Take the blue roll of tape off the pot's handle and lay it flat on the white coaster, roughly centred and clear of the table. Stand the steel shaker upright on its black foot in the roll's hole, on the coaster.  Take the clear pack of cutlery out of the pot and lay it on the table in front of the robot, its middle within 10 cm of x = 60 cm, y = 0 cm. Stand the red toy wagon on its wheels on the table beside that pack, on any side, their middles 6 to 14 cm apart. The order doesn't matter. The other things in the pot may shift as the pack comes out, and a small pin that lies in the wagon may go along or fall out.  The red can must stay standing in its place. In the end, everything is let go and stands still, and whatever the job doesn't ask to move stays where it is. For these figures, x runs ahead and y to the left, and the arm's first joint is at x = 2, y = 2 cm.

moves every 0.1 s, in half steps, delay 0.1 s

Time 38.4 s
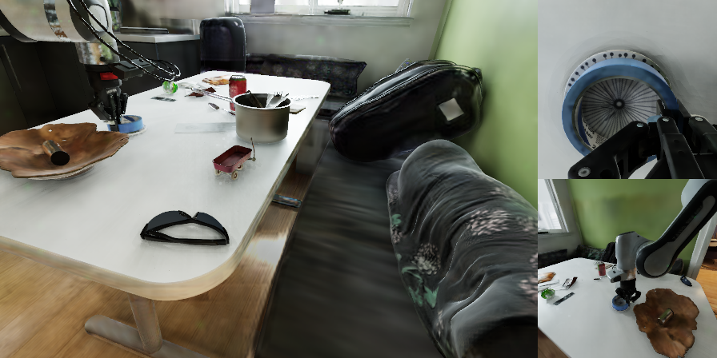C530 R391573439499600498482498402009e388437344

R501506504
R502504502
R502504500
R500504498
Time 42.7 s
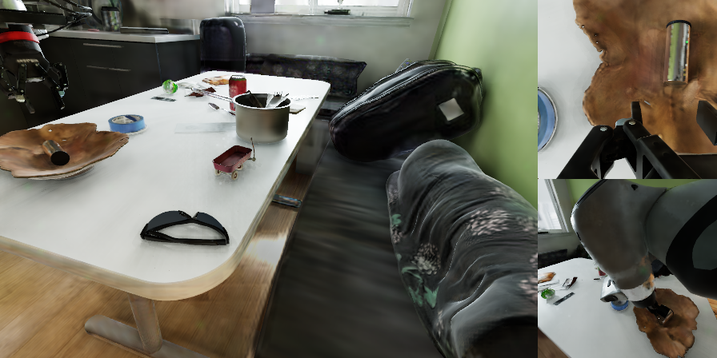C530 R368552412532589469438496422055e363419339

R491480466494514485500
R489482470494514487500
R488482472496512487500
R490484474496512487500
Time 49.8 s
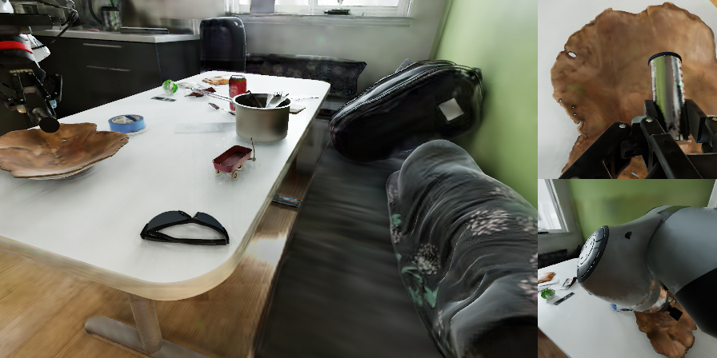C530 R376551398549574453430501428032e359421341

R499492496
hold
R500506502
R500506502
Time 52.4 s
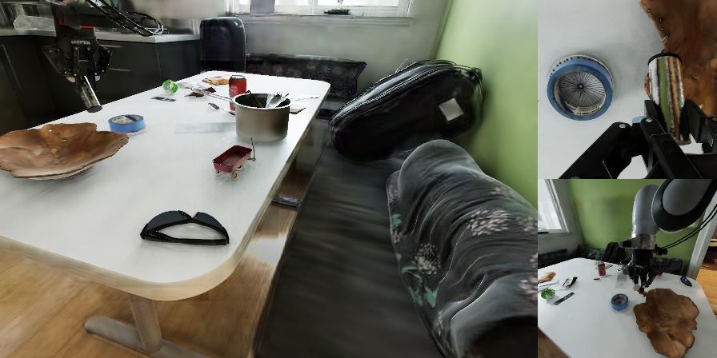C530 R385542426483598504441493420032e380413326

R517516582536492542490
R518518588536492542490
R519522592537492545490
R519524594537492545490
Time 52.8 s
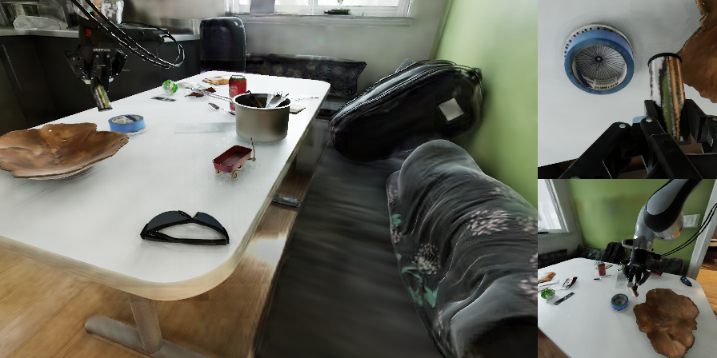C530 R388544435463591519445494417032e392420326

R519528594537494545490
R519532594537494547490
R512542577530494537490
R506548560522494528490
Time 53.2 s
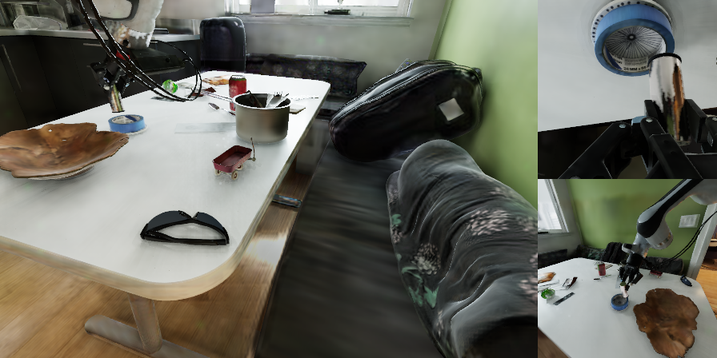C530 R392548445445577532448498415032e406433327

R499548542515496519490
R493530531510496512490
R490522523507496507490
R491516515504496503490
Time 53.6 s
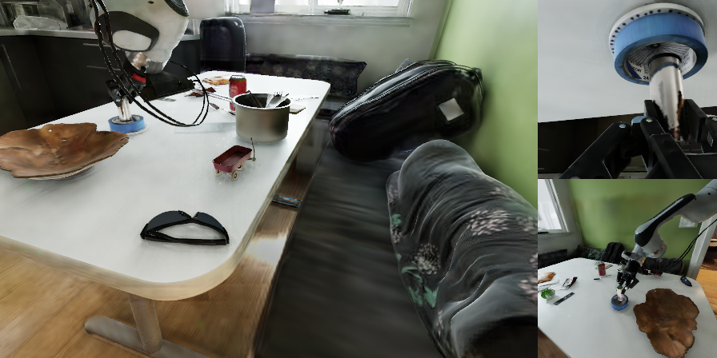C530 R393556450438569537448499414032e413446328

R494516511
R493520507
R493522507
R495526505
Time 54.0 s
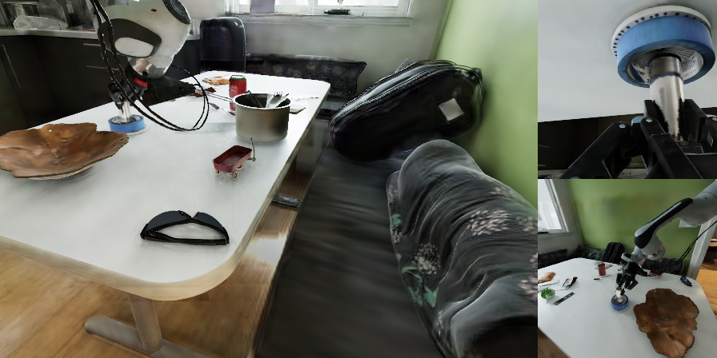C530 R393558451437568537448499414032e414449329

R497528506
R497526506
R499520506
R499516506
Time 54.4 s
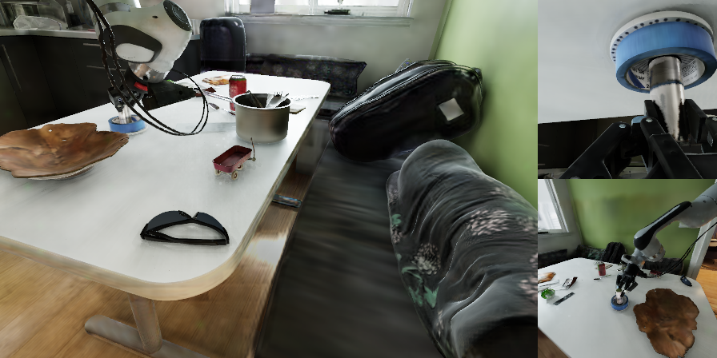C530 R392560451436567537448498414032e414450329

R499514506
R499512504
R499512504
R500512502
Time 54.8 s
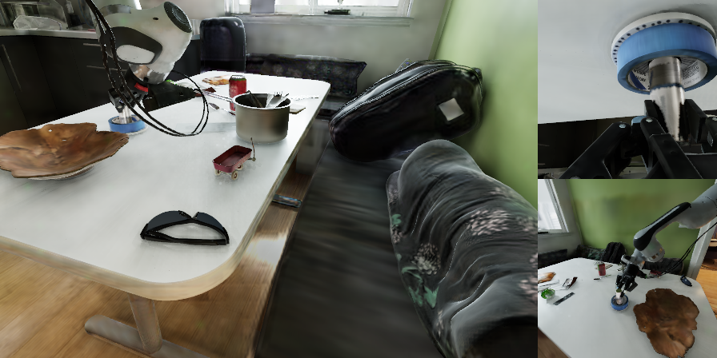C530 R392560451436567537449499414032e414451330

R500508502
R500506500
R502502498
R503502496
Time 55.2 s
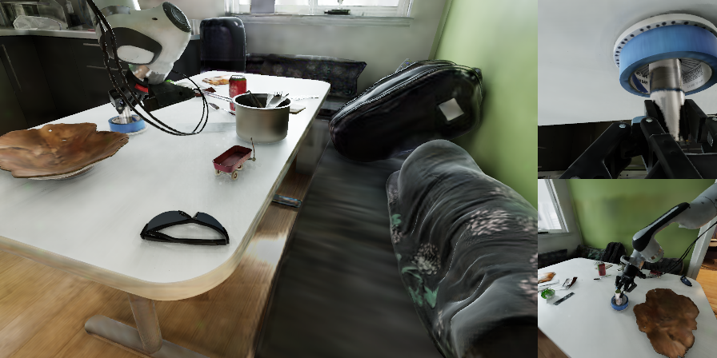C530 R392561452437568537450500414032e413451331

R503502496
R501502496
R501502496
R501502496
R501502496
R501502496
R501502496
R501502496500500502529
R501502496500500502529
R501502496500500502529
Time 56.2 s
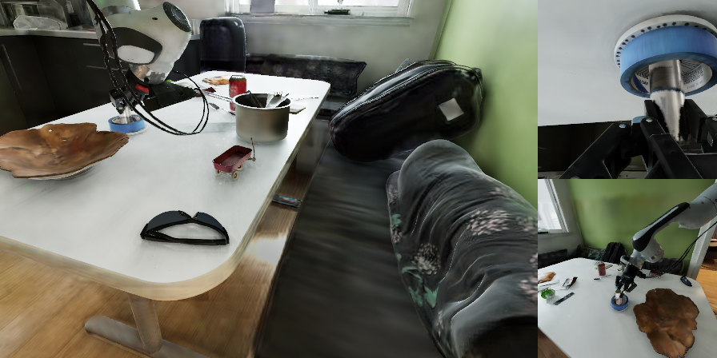C530 R392562452437569536450500413036e413451331

R498498500500500502521
R495492503502500502511
R495490505
R495490505
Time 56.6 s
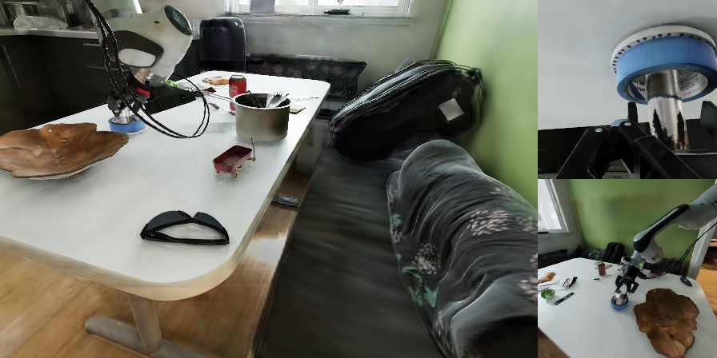C530 R393563451437569536450499414061e414452331

R497490506
R497492504
R500494502
hold
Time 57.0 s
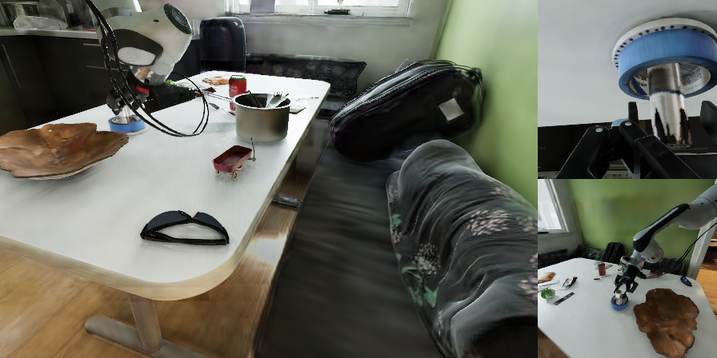C530 R392562452436568536450499413060e414452331

hold
hold
R518480489
R536460478
R558442467498502498512
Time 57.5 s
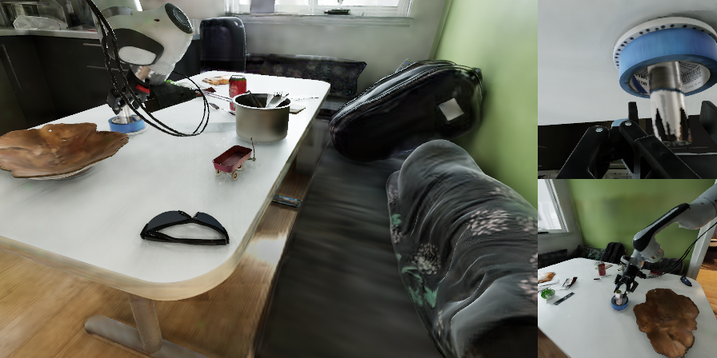C530 R393561452436568537450499414060e414451330

R572430459497504495512
R590422456491512492510
R603418452487520490500
R611416452482528489500
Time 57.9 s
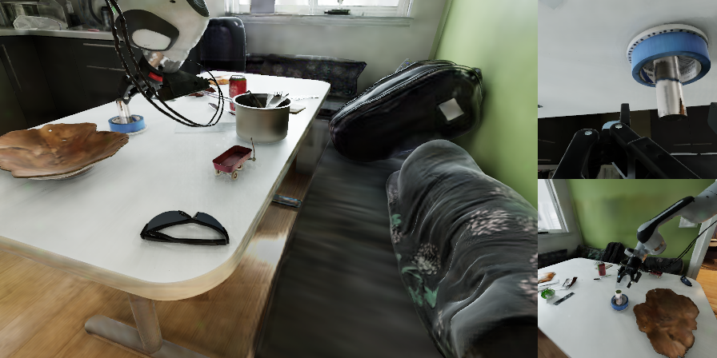C530 R406552448438568539447500415073e416446324

R616416450480532489500
R603428452480530489500
R590442456479528490500
R580452460481526491500
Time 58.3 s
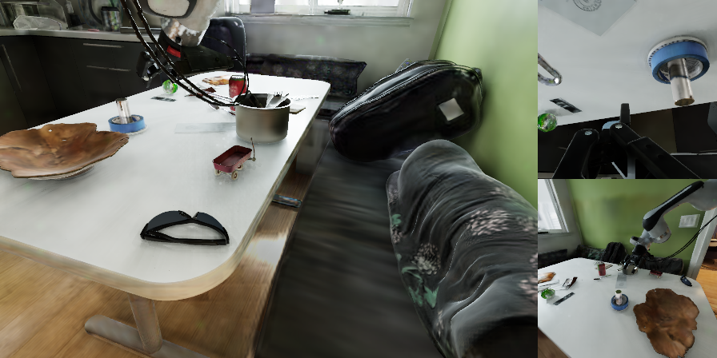C530 R424539444447573543436498423073e415438319

R554468470485520493500
R557470473485522493500
R565470474485524493500
R580466473485526493500
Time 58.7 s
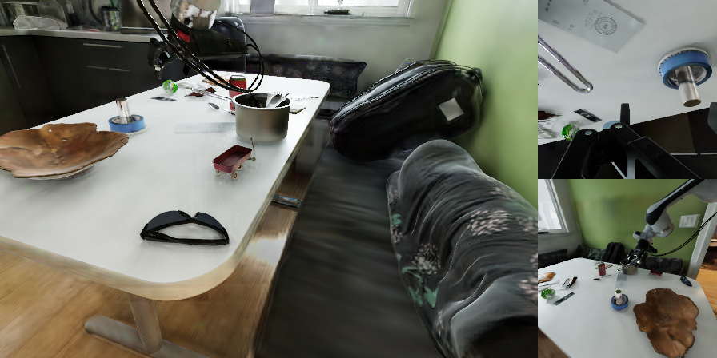C530 R435534440454577543429496430073e413433316

R564470478487520494500
R569472477487520494500
R575474478487522494500
R585476476485526491500
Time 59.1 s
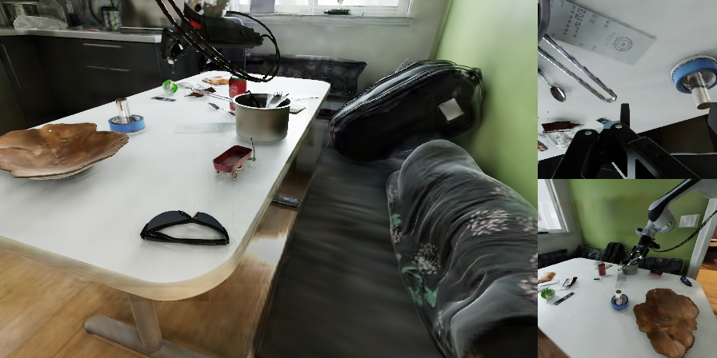C530 R445530437459580544422495437073e412430315

R568482481485520491500
R570484481485520491500
R576486482483522491500
R588488482484526489500
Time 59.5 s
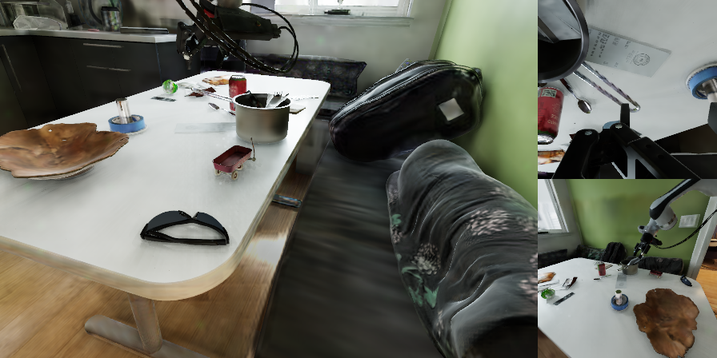C530 R457528433466583544416494446073e412430315

R569490485487520492500
R571492485487520492500
R578496484485522491500
R592500483483526491500
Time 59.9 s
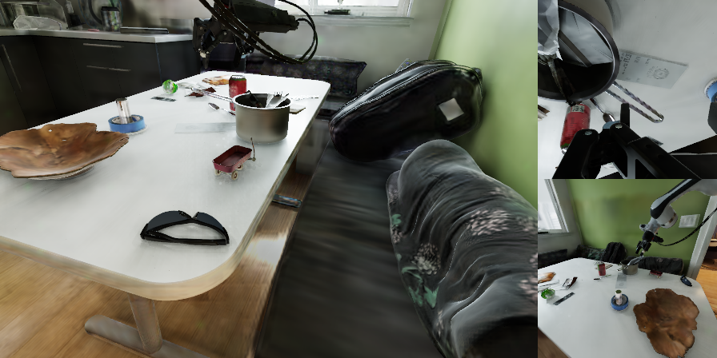C530 R468527430473586543411495454073e412431316

R572502492487522494500
R576506494489522494500
R582508495489524492500
R590510493487524492500
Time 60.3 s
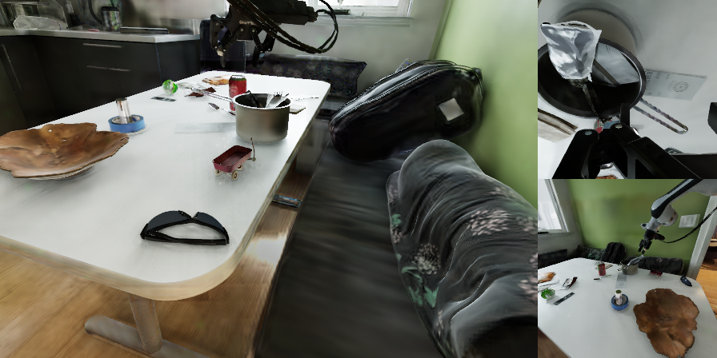C530 R479526426480589540407496464073e412432317

R576510496489520492500
R569508499491518494500
R561508502491518494500
R556508503493516495500
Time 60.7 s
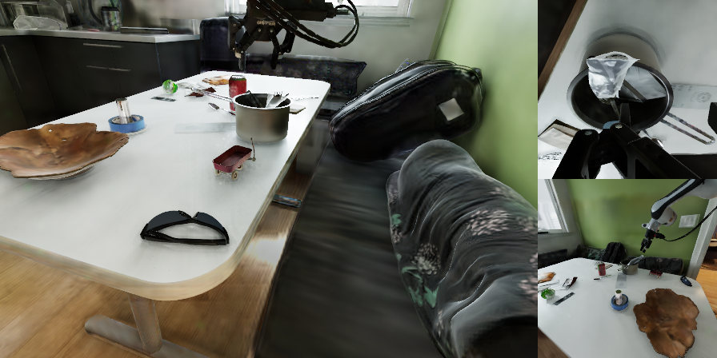C530 R490526424486592538404497472073e414436319

R550508504493516495500
R544508505493514495500
R536508506495512495500
R531506507495510495500
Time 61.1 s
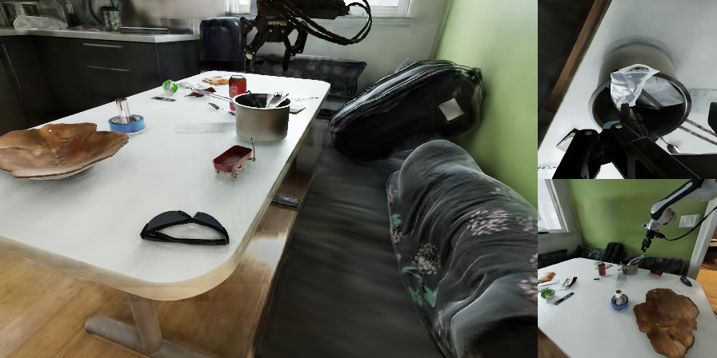C530 R496527422490593536403498478073e415439320

R529506507494510497500
R527506507494510497500
R527506507494510497500
R523506508497508495500
